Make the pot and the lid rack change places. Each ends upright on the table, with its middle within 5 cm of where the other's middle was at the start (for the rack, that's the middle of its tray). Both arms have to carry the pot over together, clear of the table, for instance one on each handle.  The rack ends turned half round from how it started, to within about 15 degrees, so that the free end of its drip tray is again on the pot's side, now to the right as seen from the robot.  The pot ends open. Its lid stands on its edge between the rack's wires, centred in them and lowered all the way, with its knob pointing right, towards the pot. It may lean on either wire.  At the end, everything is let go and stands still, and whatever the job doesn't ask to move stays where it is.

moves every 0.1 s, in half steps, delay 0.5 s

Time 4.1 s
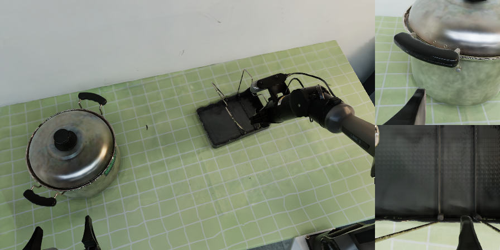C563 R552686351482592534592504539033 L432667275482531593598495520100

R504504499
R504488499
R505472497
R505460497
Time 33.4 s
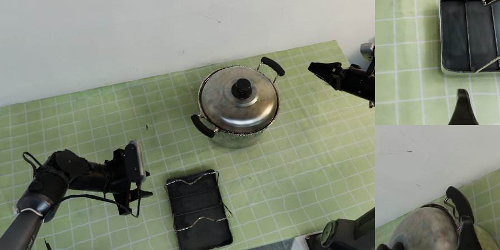C563 R583660374433534566562575523041 L477673299560579511519499402041

hold
hold
hold
hold
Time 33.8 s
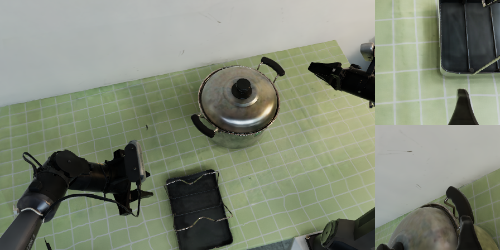C563 R583660374433534566562575523041 L478674298561578510520498402041

L511508498499498504500
L519518498498498510500
L531532499496496516500
L536542503497494522500
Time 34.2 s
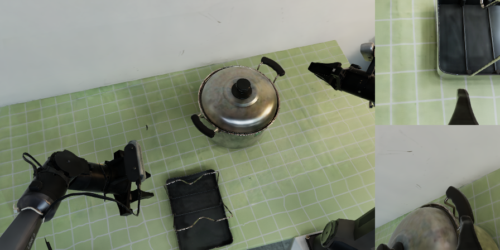C563 R583660374433534566562575523041 L478674298562578510520496402041

L536544505498494524500
L531542507499496522500
L522532511500496516500
L517522514503498513500
L510508517506498510460
L504502517507500506460
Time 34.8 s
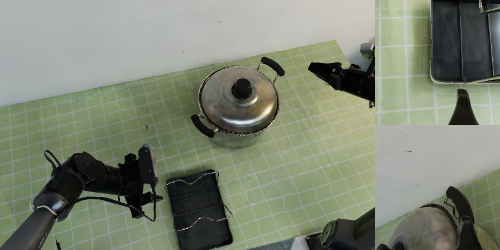C563 R583660374433534566562575523041 L484678297557582507521494402041

L500498516507500504472
L501496515507500504492
L499498512505500503500
L500498510505500503500
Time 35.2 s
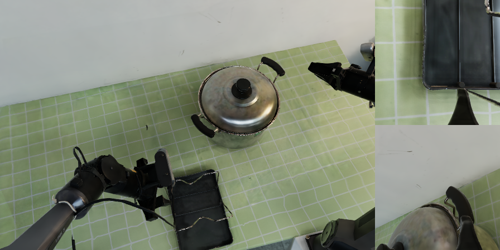C563 R583660374433534566562575523041 L488684296550586504523492403034

L500500508
L501484506
L499470504
L500456502
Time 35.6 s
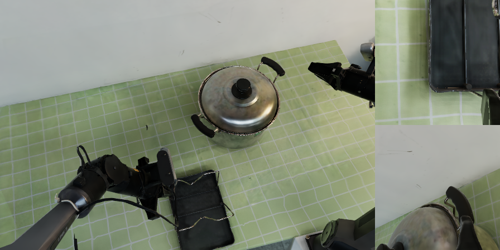C563 R583660374433534566562575523041 L488684297549587505523493403003

L502446500
L503454497
L503468495
L503480495
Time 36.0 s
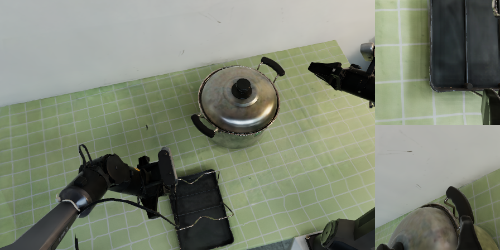C563 R583660374433534566562575523041 L488684297548588506523495403003

L503482497
L505482497
L504484499
L502490499
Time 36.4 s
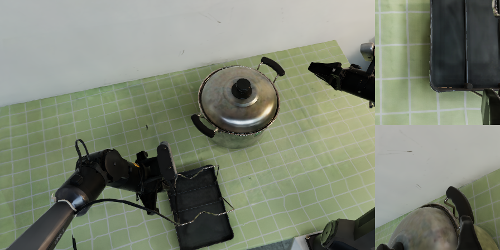C563 R583660374433534566562575523041 L487680298546588507524495403003

L502496500
hold
hold
hold
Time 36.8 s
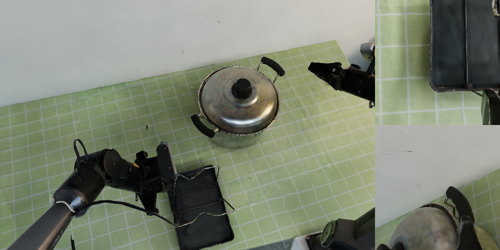C563 R583660374433534566562575523041 L488678298547588507523495403003

L487500501500492500497
L475500502500486500497
L452502505500472500497
L435506507498462500497
L422506508498454500497
L417506511500450502497
L415506510501448502497
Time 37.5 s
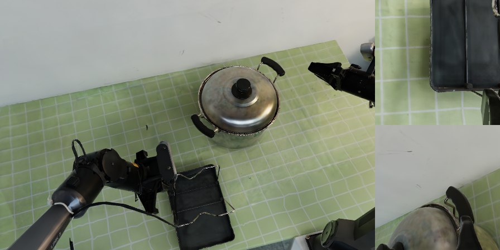C563 R583660374433534566562575523041 L487677298547588508523496403003

L415506512501448502497
L413508510501450502497
L413508510501450502497
L416508509501450502497
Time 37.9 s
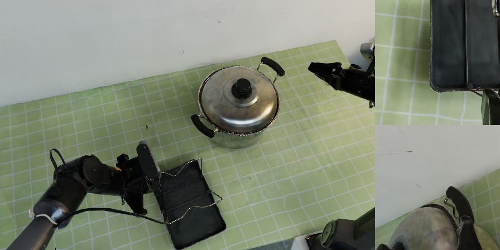C563 R583660374433534566562575523041 L477677298545588515541494409003

L418506509501450502497
L420506509501450504497
L422506508501450504497
L422506508501450504497
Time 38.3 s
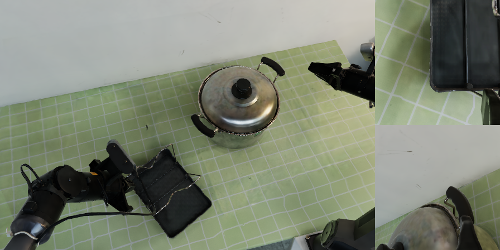C563 R583660374433534566562575523041 L465677299540588526564494424003

L424506507501450502497
L426506507501450502497
L428506507501450504497
L430506508501448504497
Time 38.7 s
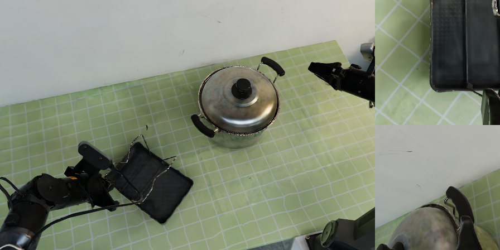C563 R583660374433534566562575523041 L453677300531588536582493443003

L432506508503448505497
L434506509503448505497
L436506509503450505497
L440506510503450505497
